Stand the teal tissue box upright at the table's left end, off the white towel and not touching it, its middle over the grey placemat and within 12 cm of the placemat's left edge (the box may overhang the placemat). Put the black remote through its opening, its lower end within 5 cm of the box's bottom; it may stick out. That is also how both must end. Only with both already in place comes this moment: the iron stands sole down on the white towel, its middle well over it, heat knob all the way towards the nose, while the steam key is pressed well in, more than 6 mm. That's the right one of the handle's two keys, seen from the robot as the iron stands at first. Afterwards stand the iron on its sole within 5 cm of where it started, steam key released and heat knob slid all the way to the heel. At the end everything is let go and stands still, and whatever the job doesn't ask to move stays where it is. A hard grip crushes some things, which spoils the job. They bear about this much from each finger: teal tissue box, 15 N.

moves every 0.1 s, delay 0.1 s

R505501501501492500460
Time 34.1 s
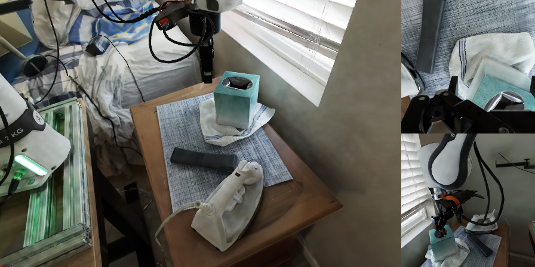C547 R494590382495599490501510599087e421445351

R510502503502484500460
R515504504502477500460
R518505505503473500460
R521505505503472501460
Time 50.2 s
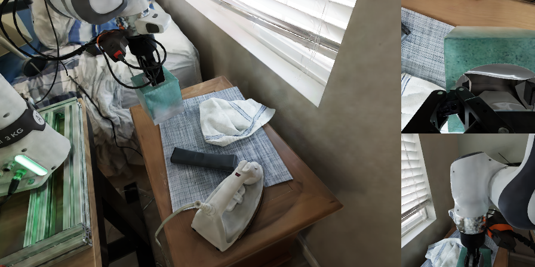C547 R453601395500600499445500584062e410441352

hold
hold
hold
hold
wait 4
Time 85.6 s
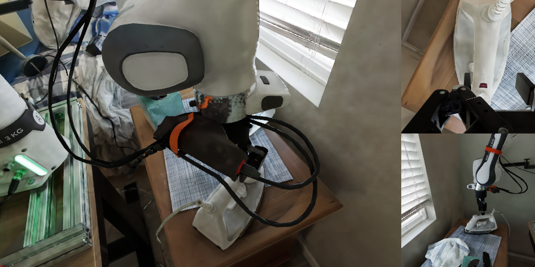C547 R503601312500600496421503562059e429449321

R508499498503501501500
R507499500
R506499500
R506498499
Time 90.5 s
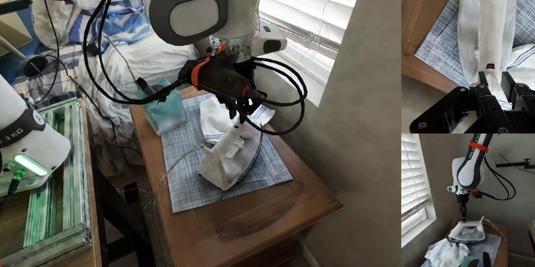C547 R512599350503600501423502564020e433450332

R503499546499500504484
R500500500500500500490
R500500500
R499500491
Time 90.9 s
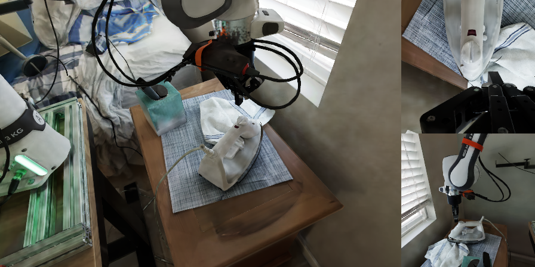C547 R514597361504600501424503564000e434450336

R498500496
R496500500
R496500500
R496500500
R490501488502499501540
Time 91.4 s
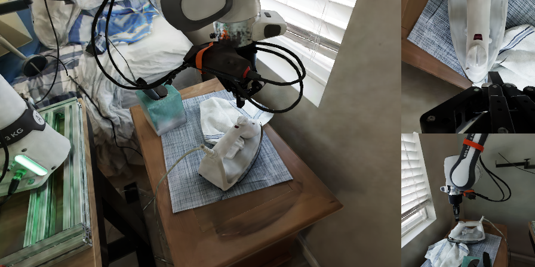C547 R514597359505600501424503565000e434450335

R486502477503499502540
R484502470504499502540
R487500476504499501540
R488498481504499501538
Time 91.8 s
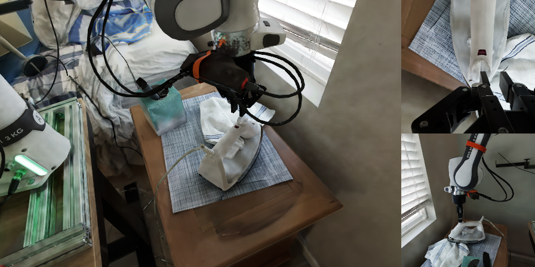C547 R512599353504600502424501565025e433450332

R488496486504499500529
R488495488504498500520
R488494489503498500511
R489494489503499501500
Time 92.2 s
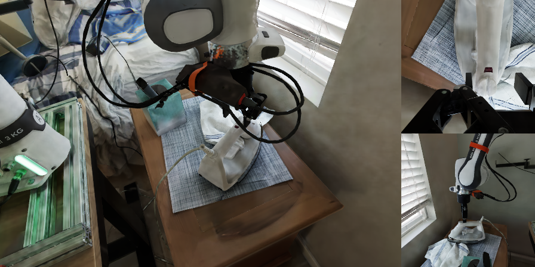C547 R510600348503600505424499565057e433450329

R490494491
R491495492
R491495492503499500500
R492495493503498500500
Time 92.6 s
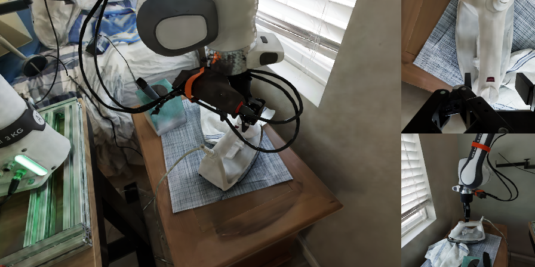C547 R509600344503600506425498566058e432449328

R493495495
R494494498
R495494500
R495494502
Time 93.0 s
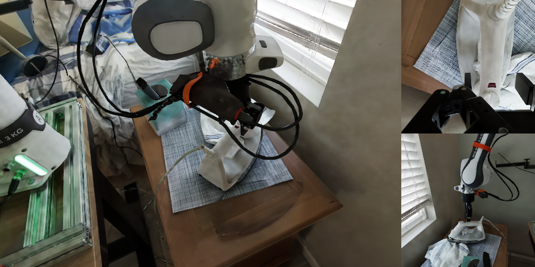C547 R508600343503600508424497565058e431449326

R496494502
R496494500
R497496499
R498498499
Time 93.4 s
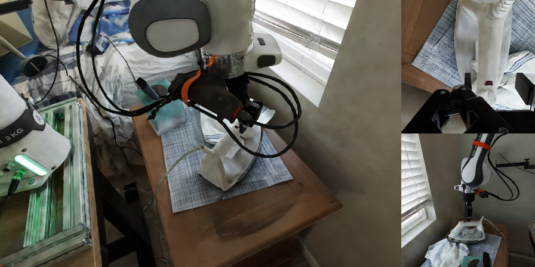C547 R507599343503600509424497564058e430449327

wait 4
R502507502
R504513504501502500500
R504522504
R504531504
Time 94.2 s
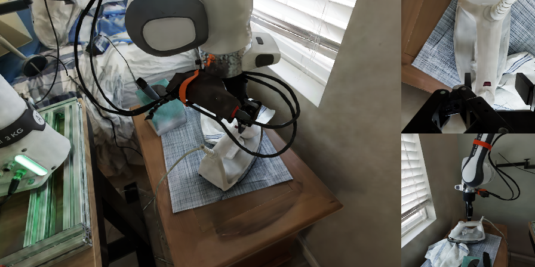C547 R506599343503600509423497564058e430448327

R505537503
R506541502
R507532502
R509523502
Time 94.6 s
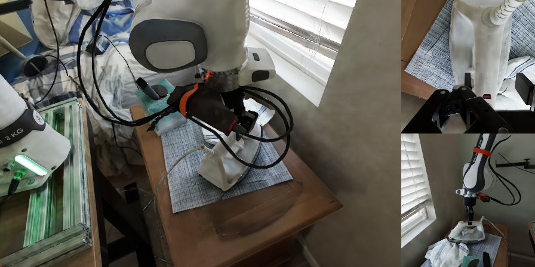C547 R505607343503599510424496564058e435452326

R510514502
R510508501
R510506501498501499460
R508506501498501499460
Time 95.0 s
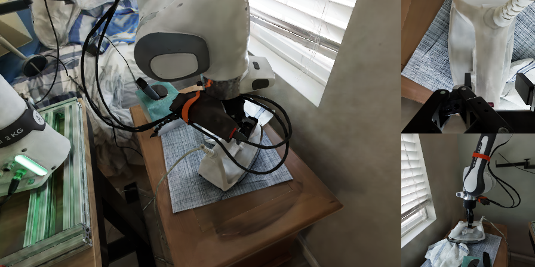C547 R506610344503599510424495564056e438454325

R507507502499501500460
R504506502500501500460
R502505501500501500464
R501504501500501500465
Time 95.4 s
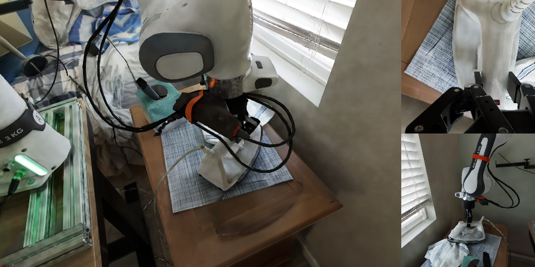C547 R507610344503600509424497565035e439455326

R501504501500501500465
R501504501500501500465
R501504501
R500504501
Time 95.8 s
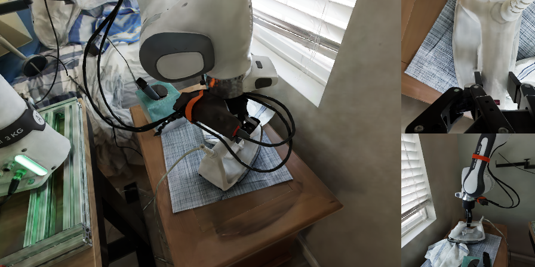C547 R507610344503600509424497565035e439455326

R500504501
R500504501
R500488501
R500472501
R502459511
R504447520499500501490
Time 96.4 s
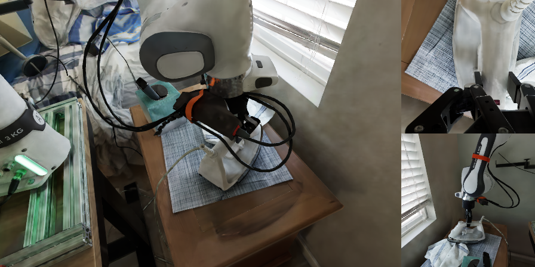C547 R508610344503600509424497565035e438454326

R507450532
R509458541497500501490
R509469543496501501490
R509478546496501501490
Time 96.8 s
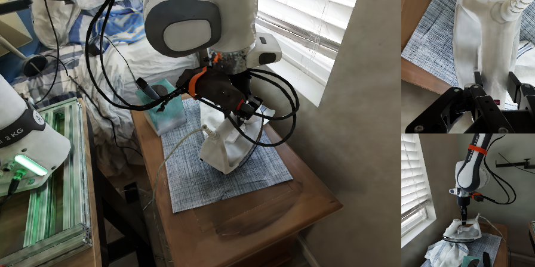C547 R510602353502600508424496565035e435451330

R510483544495500501490
R512486539496500501490
R515488539496500501490
R517489540496501501490
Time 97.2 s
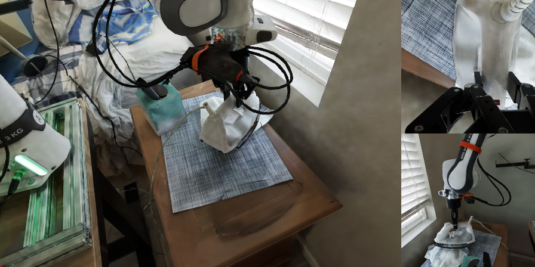C547 R511601368501600505424497565035e436452336

R517489539496501501490
R517492541496501501490
R517495542496500501490
R515494532496500500490
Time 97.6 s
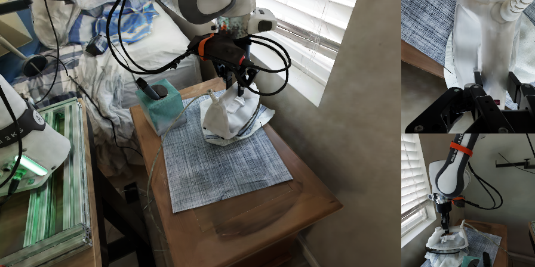C547 R513602381499600502424498565035e440456341

R512501519497500500490
R509506507
R507506498
R506504496
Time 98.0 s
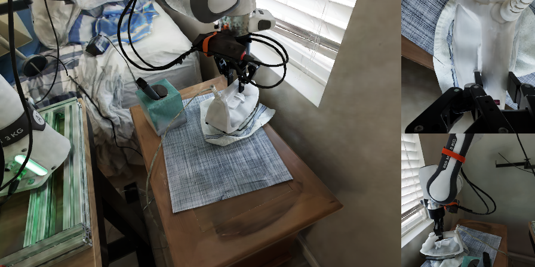C547 R514607388498600500424499565035e444459346

R505503497
R504506496
R504506496
R504505496
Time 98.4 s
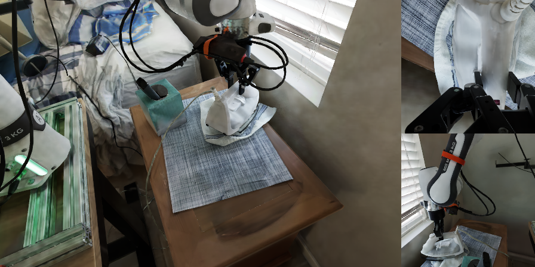C547 R515608388498600500424499565035e445460346

R504505496
R504504496
R504504496500500500523
R504504496500500500523
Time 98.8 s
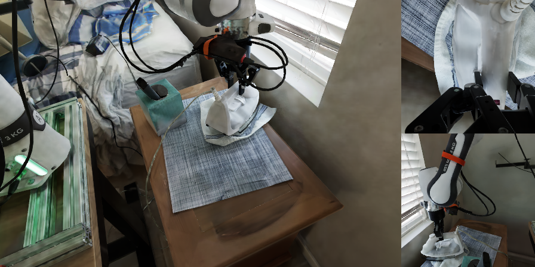C547 R515608388499600499424499565035e445461346

R504504496500500500523
R503503497500500500517
R501501499500500500508
hold
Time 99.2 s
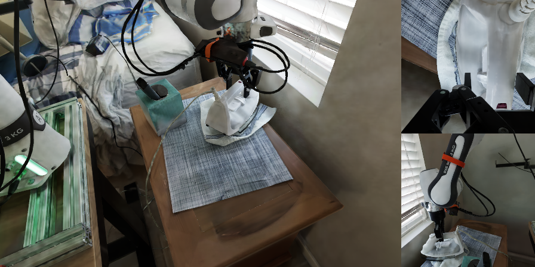C547 R516610386499600499424500565058e446462346

R499497501
R499497501
R498497500
R498498500
R498498500
R498498500
R495483499
R492469497
R493465506
